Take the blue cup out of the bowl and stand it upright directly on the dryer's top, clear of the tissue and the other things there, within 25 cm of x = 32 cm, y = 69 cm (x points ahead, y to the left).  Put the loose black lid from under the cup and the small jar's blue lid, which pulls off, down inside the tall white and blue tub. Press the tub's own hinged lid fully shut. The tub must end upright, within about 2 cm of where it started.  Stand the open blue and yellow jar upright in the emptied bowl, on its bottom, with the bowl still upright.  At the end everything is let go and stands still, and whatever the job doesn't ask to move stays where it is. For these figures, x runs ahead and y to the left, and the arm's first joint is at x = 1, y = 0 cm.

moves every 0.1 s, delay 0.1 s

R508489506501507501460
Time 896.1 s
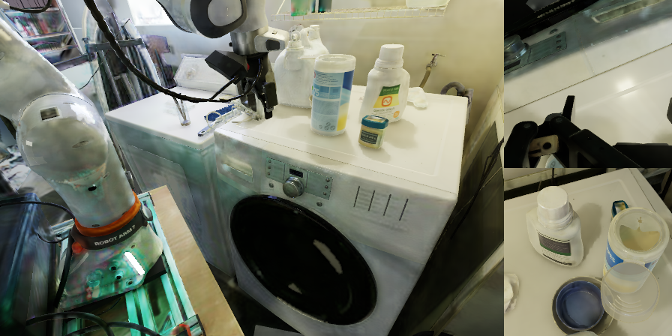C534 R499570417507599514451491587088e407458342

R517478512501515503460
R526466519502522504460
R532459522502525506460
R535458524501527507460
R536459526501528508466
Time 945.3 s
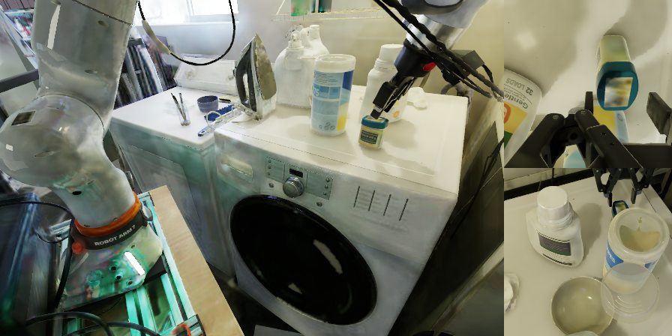C534 R575569403477594527424500435056e475483362

hold
R499506500499498500500
R499510501
R499513502499496500500
R499513502499497500500
R499512502
R500511502
R500510502
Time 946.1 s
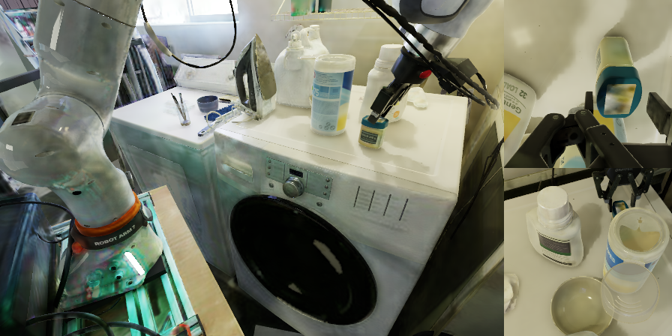C534 R574573403475593526426499433056e476484363

R500509501
R501507501
R501505500499500497500
R502504500499500497500
R502503500499500497500
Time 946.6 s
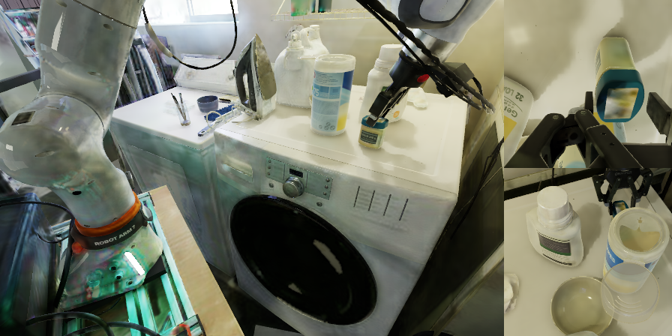C534 R574574404474593526426498432056e476485363

R502503500499500497500
R502503500499500497500
R501503500
hold
R499499498
R498498497
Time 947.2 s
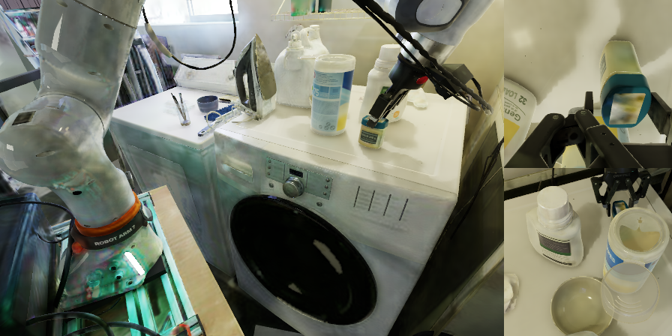C534 R575576405476594526426500432056e476485363

R498497497
R498497497
R499498498
R499499498
hold
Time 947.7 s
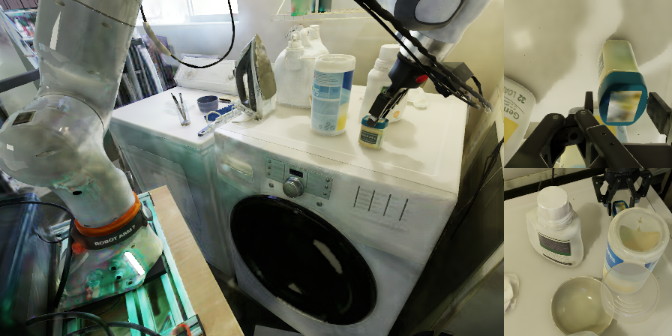C534 R574575404477594525426500432056e476484363

hold
hold
hold
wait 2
R501500500500500500460
R501500501500500500460
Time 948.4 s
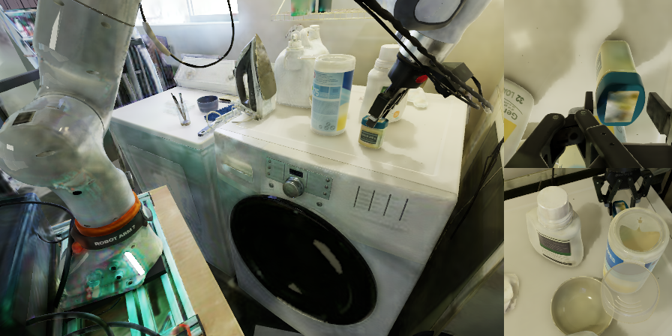C534 R574575404476594525426500432055e475484363

R501500501500500500460
R501500501500500500460
R501500501500500500460
R501500501500500500460
R501494501500500500460
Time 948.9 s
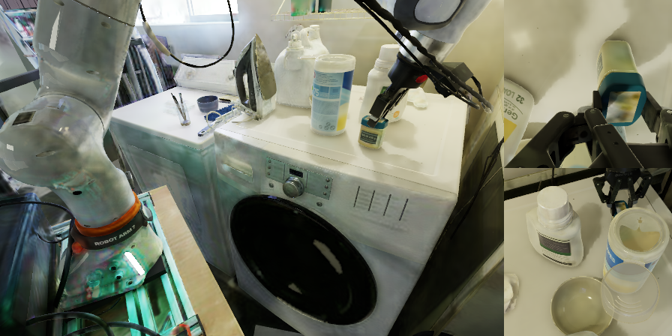C534 R574575404477594525426500432043e475484363

R501488500
R501481500
R500474500
R499478500
R497484499
